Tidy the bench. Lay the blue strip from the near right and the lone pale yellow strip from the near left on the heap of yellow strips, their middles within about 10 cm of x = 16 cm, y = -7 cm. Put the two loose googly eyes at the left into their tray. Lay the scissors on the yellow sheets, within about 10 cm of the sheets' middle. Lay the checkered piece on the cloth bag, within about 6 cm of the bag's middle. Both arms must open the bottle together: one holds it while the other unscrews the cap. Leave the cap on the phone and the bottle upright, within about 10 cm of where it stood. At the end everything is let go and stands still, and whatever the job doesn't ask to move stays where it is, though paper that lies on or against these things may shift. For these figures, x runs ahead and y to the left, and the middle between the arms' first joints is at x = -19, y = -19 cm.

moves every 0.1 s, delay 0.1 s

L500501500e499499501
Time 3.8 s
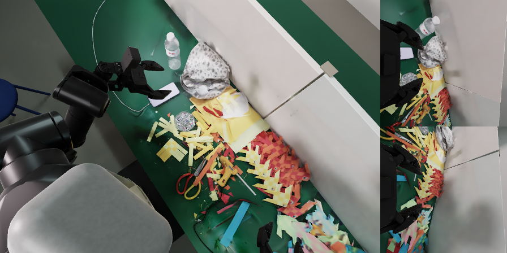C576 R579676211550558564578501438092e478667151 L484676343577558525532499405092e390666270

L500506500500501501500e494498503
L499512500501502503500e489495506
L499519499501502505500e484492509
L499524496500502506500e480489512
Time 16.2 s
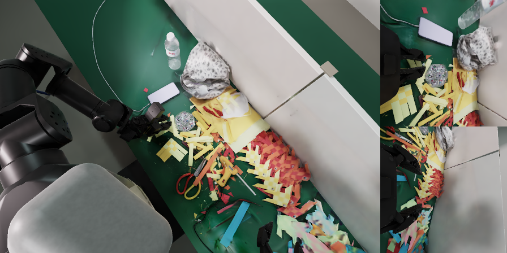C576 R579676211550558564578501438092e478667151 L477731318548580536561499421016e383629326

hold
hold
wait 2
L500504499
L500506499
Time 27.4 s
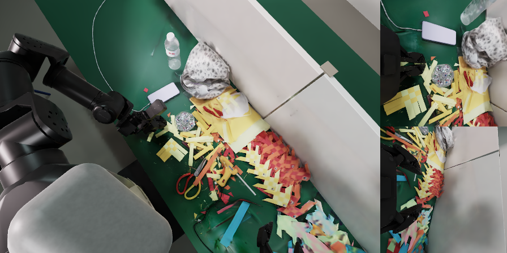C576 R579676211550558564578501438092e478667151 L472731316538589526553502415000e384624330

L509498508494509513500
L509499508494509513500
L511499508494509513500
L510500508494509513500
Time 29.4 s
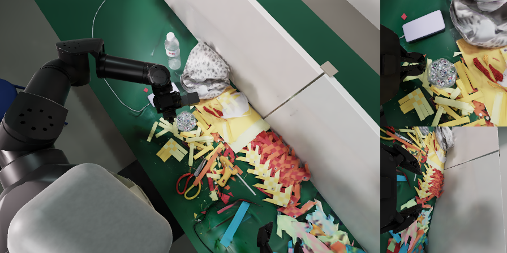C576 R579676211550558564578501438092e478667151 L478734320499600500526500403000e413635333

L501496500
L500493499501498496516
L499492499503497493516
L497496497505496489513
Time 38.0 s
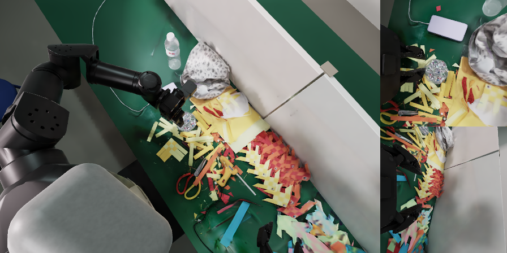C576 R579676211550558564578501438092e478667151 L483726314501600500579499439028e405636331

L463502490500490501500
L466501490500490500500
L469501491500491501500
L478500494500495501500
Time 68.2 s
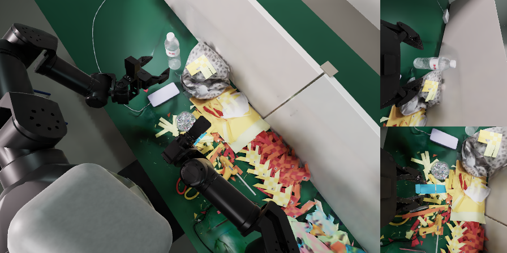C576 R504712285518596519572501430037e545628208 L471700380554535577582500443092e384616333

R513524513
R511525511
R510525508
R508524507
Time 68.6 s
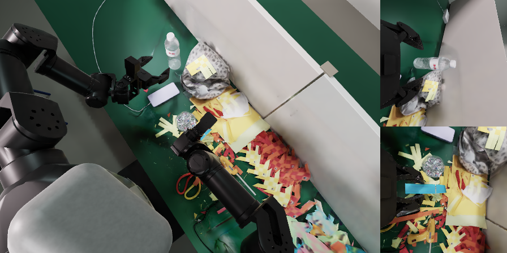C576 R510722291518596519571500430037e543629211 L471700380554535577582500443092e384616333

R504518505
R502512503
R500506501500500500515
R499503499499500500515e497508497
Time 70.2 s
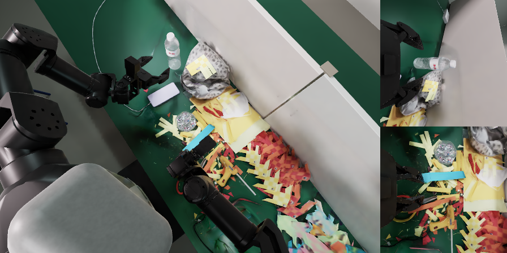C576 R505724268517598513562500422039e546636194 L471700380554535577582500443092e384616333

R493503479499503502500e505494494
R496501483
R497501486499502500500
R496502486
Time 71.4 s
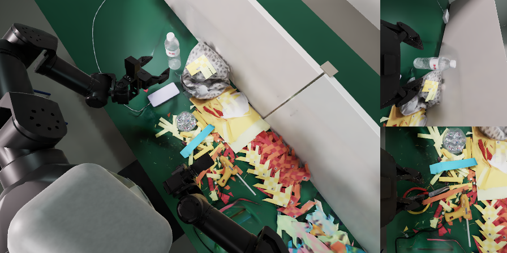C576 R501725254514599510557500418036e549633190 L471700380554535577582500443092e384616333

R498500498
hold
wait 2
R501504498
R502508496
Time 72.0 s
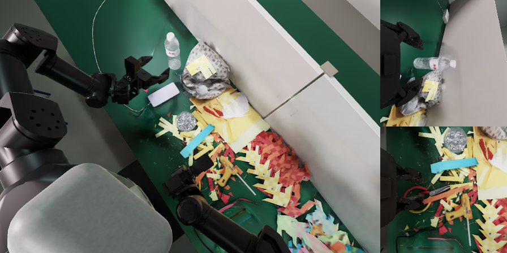C576 R500725253514598510557500418036e549632191 L471700380554535577582500443092e384616333

R503515495
R502520495
R500517496e497502505
R498512498e498500507
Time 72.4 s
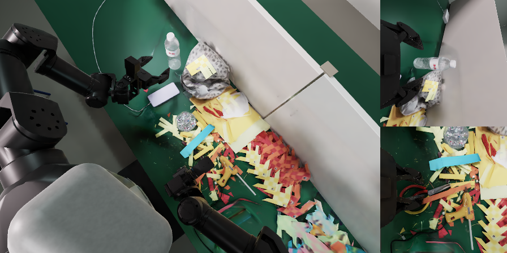C576 R501731252514598510557500418036e549634190 L471700380554535577582500443092e384616333

R500506499500500500464
R501503499500501500464
R501501499500501500475
R501501500500501500476
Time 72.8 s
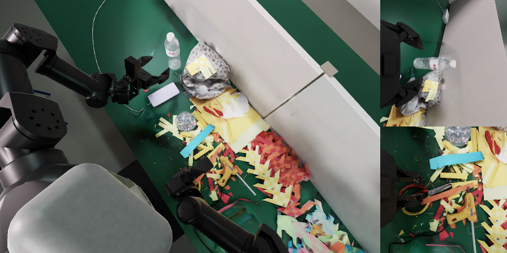C576 R501733252514598510557500418025e548634192 L471700380554535577582500443092e384616333

R501501500500500500476
R500501499500500500476
R500491499
R500482499
R498469498
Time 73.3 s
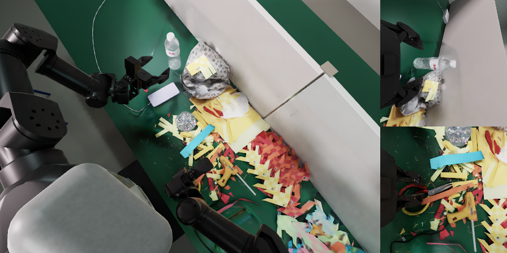C576 R501731251514599510557500418025e549633191 L471700380554535577582500443092e384616333

R495463495499500501490
R487472487498500503490
R485482483498500504490e505490499
R488492486498500503490e504489504
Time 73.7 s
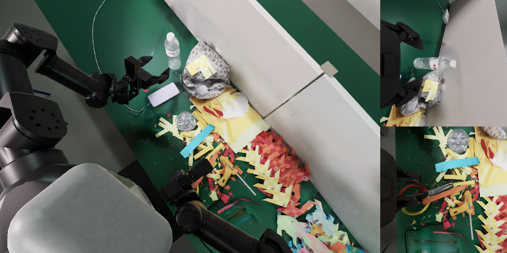C576 R497720247511599507556500417025e551629190 L471700380554535577582500443092e384616333

R491486489499499502490
R488479486499499503490
R492477489
R497478497e506481510
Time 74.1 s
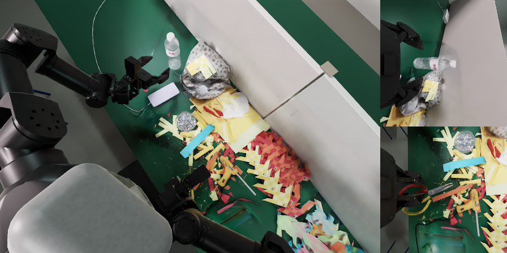C576 R492714242507600505557500418025e553626189 L471700380554535577582500443092e384616333

R500486501e504484512
R501494502
hold
hold
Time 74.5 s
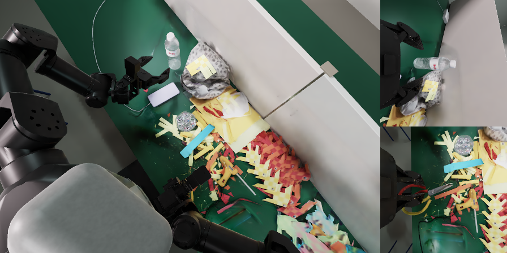C576 R492710241507600505556500417025e554621191 L471700380554535577582500443092e384616333

hold
R503499504500498499490
R507500509500497499490
R516502520502494499490
R523504527503491498490e505476509
R526503528503493497490e505476509
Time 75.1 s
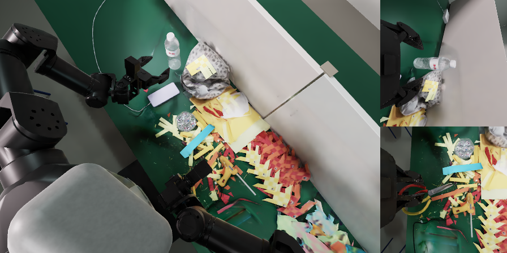C576 R495711246507600507563501422025e555618193 L471700380554535577582500443092e384616333

R526502528503492497490
R525503528503491498490
R526503529503492497490
R525503528503492497490
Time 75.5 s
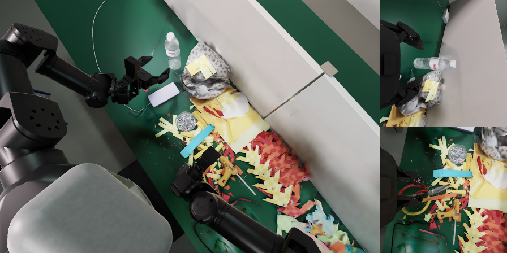C576 R505713257508599512573502431025e556610196 L471700380554535577582500443092e384616333

R524503528503491498490
R525503529503492498490e499496505
R525503529503492497490e498499505
R523504529504492498490
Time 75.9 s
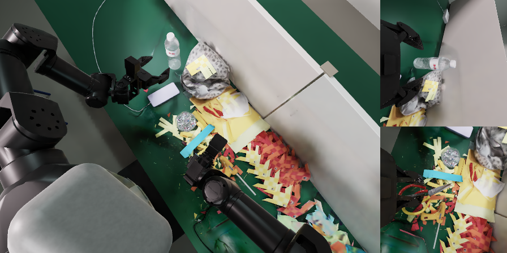C576 R514714268509598517581502442025e556607199 L471700380554535577582500443092e384616333

R523504528503491498490
R526503528503491497490
R526503528503492497490
R525504527503492497490e495503510
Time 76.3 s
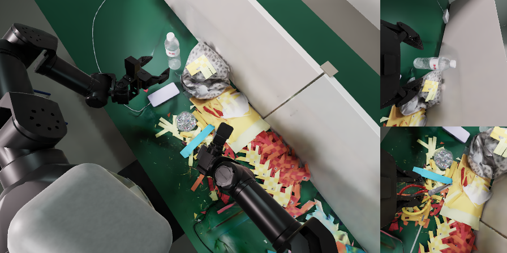C576 R523716279508597522588503453025e555605203 L471700380554535577582500443092e384616333

R525503528503491497490e495506510
R522504528503492499490
R522504528503492499490
R524504528502491498490
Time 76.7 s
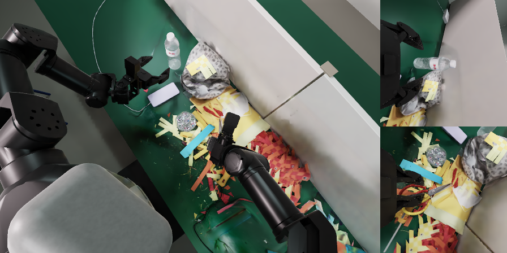C576 R532718290507596528594503466025e552606208 L471700380554535577582500443092e384616333

R526503528502491497490
R526503528503492497490e491511513
R525505526503492497490e490515511
R519510525502495499490
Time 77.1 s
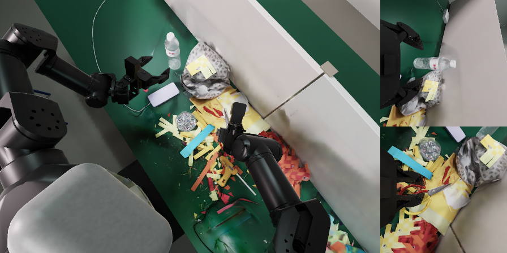C576 R542720301507595532598500480025e548607216 L471700380554535577582500443092e384616333

R517514524501497499490
R516518518
R513521511
R506517505e488520506
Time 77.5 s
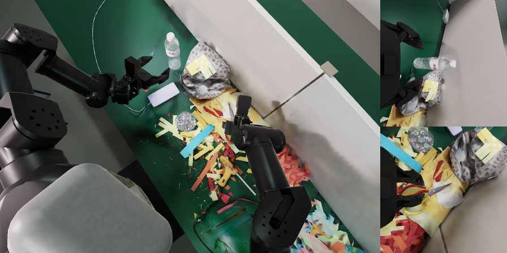C576 R549725310506594534599500484025e542612223 L471700380554535577582500443092e384616333

R502512501e493517500
R498506502501501502516
R498503500500500501516
R499495499500500500514
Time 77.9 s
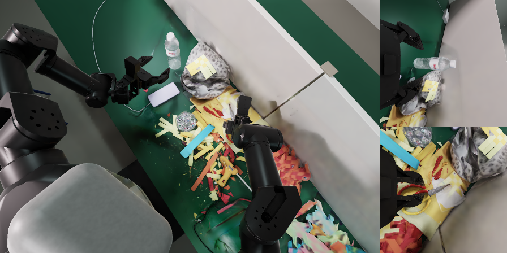C576 R550729311506594534599500484030e539617224 L471700380554535577582500443092e384616333

R499488499500500500506
R498474497501500501505
R497464493
R493456488501500502506e525487471
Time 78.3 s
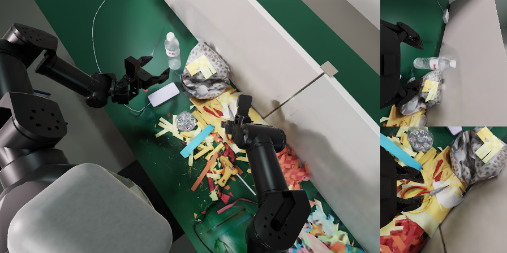C576 R549723310505594534599500484041e543614220 L471700380554535577582500443092e384616333

R488452484502499503500e525490465
R485450484504500504505
R483451481503499503500
R485450481502499502505
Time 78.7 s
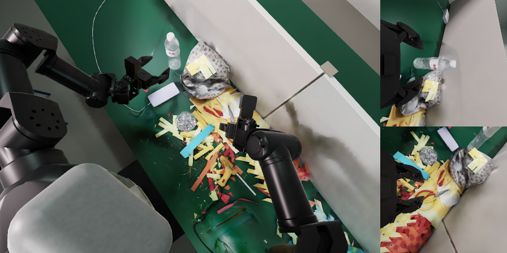C576 R544704302502593536599504484046e552608208 L471700380554535577582500443092e384616333

R486451481502499502500
R487450481503499503506e511488470
R487451479503500503500e510490471
R486451481503500503506
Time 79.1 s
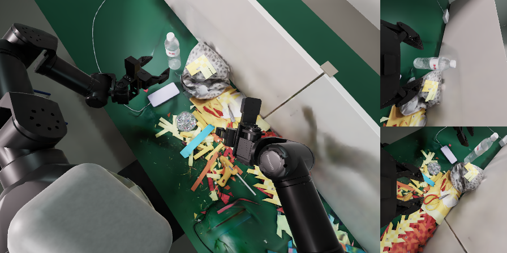C576 R537684294498593538598509485052e558601196 L471700380554535577582500443092e384616333

R485451480502499502500
R488453482502499501500
R489457482502499501500
R493469487502500501500e502493484
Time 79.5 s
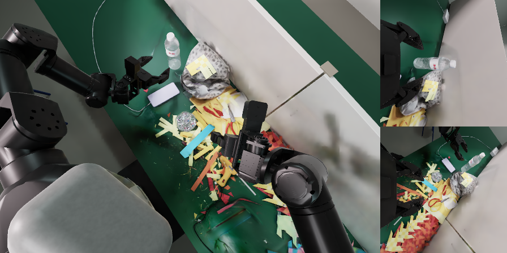C576 R531665285494591540598513486057e560595187 L471700380554535577582500443092e384616333

R497479492e501497489
R497491495
R500497498
hold
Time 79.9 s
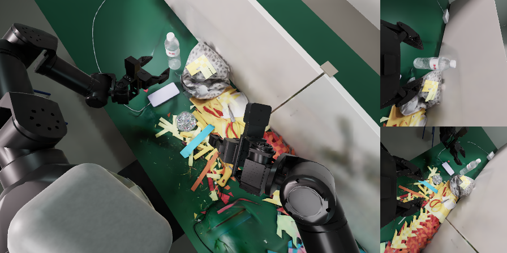C576 R529658282493591541598514486057e560593183 L471700380554535577582500443092e384616333

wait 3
L503502506
L507504511
L513506520
L517509526
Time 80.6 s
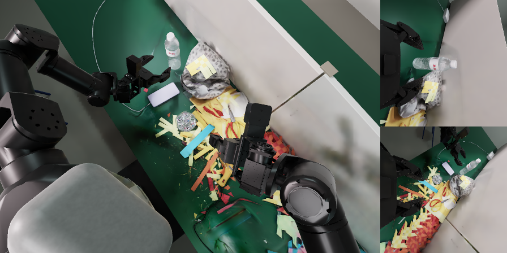C576 R529658282493591541598514486057e560593183 L473702383554535577582499443092e386618333

L519509529
L519508528
L516507524
L514506521
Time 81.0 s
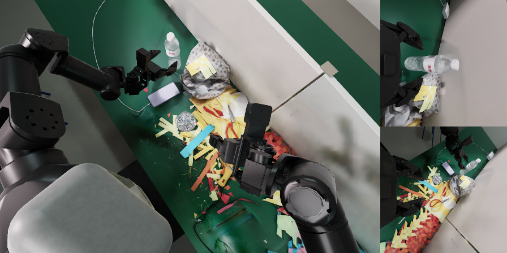C576 R529658282493591541598514486057e560593183 L480707394554535577582499443092e391623333

L510504515
L507501511
L503500506501500500460
L501499502501500500460
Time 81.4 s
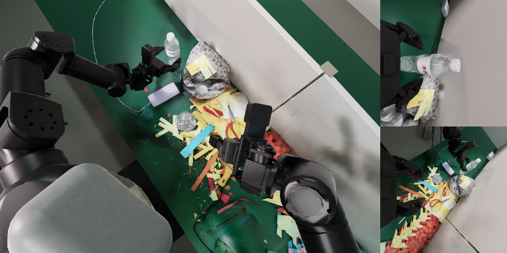C576 R529658282493591541598514486057e560593183 L483708399554535577582500443090e394626334

L501499501500500500460
L501500501500500500460
L500500500500500500460
L500500500500500500460
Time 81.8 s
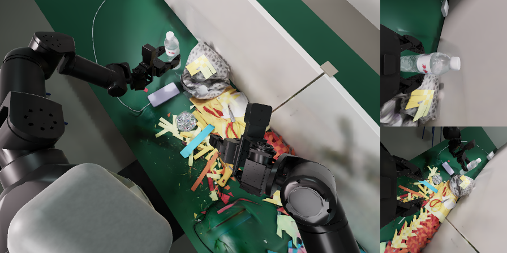C576 R529658282493591541598514486057e560593183 L484708399554534577582500443064e394626334

L500500500500500500460
L500495500
L500490500
L500480501
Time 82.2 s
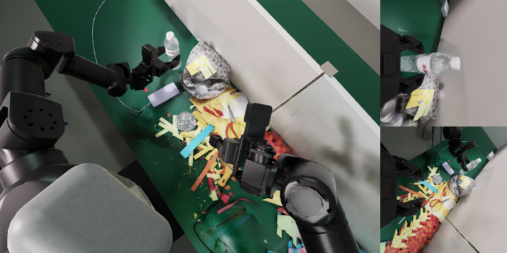C576 R529658282493591541598514486057e560593183 L483708399554535577582500443064e393625334

L501473501
L501475502
L501481501
L501491501
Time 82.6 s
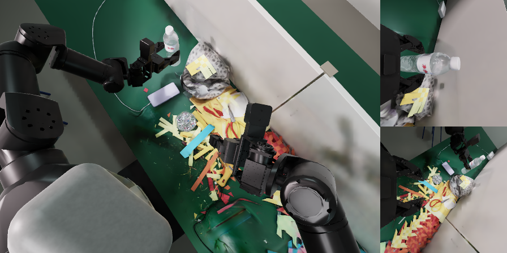C576 R529658282493591541598514486057e560593183 L483700399554535577582500443064e391619335

L501496501
hold
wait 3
L498498497
L496498494501501500490
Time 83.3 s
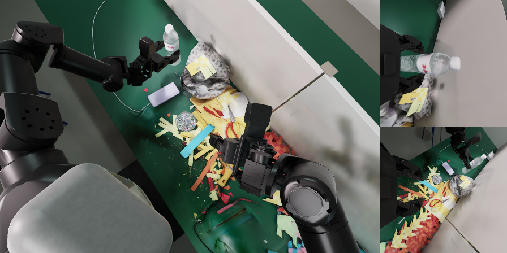C576 R529658282493591541598514486057e560593183 L484698399554534577582500443064e390618335

L490499487501503501490
L485500482501504502490
L480499478501505502490
L478499474501506502490
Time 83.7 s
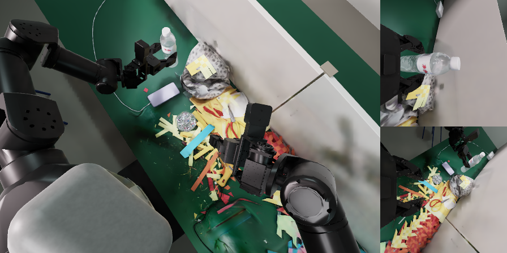C576 R529658282493591541598514486057e560593183 L480696394557533575579502439064e386615334

L477500472501506503490
L478500471501506503490
L484500471502507502490
L489501471502508503490
